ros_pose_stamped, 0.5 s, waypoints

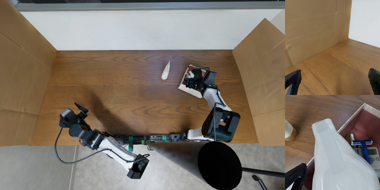R 412 -313 117, 66 17 -73, 22 -98 -3, 68. L 167 447 237, 71 70 -9, 70 -71 0, 92. Camera 21 39 903, 33 -1 -95, -1 -100 0
right_pose: {position: {x: 0.4120, y: -0.3133, z: 0.1166}, orientation: {x: -0.926, y: -0.096, z: -0.362, w: 0.052}}
right_gripper: {position: 0.0676}
left_pose: {position: {x: 0.1666, y: 0.4466, z: 0.2369}, orientation: {x: -0.682, y: -0.279, z: -0.624, w: 0.259}}
left_gripper: {position: 0.0920}

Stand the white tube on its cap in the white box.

right_pose: {position: {x: 0.3709, y: -0.3215, z: 0.1940}, orientation: {x: -0.914, y: -0.097, z: -0.392, w: 0.034}}
right_gripper: {position: 0.0682}
left_pose: {position: {x: 0.1667, y: 0.4466, z: 0.2368}, orientation: {x: -0.683, y: -0.279, z: -0.624, w: 0.258}}
